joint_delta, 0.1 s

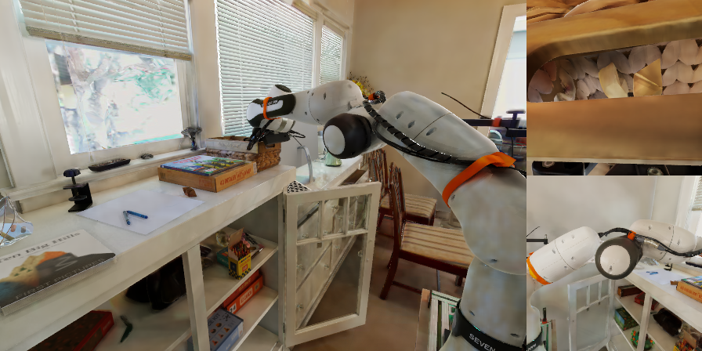R joints -21 55 -12 -46 24 138 -24, 846 -389 63, 60 -14 -79, 23 97 0, 20. Camera 125 526 294, 56 -78 -29, -82 -57 -2

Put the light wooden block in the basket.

R502491499487501506495480
